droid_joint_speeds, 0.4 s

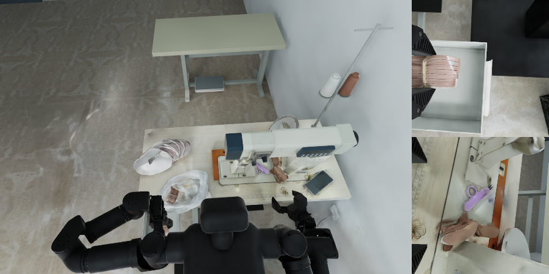R joints 67 -8 -47 -158 -33 34 26, 270 -350 82, 80 19 -57, 24 -97 1, 108. L joints 98 84 82 -152 -19 -29 -83, 149 272 55, -4 1 -100, -4 100 1, 45. Camera -117 42 1262, 55 -1 -84, -6 -100 -3

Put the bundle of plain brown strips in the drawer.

[0.00, 0.00, 0.00, 0.00, 0.00, 0.00, 0.00, 0.00, 0.42, 0.28, -0.50, 0.28, -1.01, 0.22, 0.54, 1.00]
